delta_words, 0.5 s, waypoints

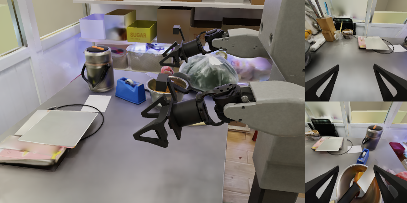R 44 359 1014, -91 39 14, 16 1 99, 89. L -27 356 537, -91 38 17, 17 -1 98, 89. Camera 580, 0 48 88, 100 1 0

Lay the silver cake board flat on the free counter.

L left 22 down 22 away 34 tipnear 12 cw 5 tipleft 4 close 49
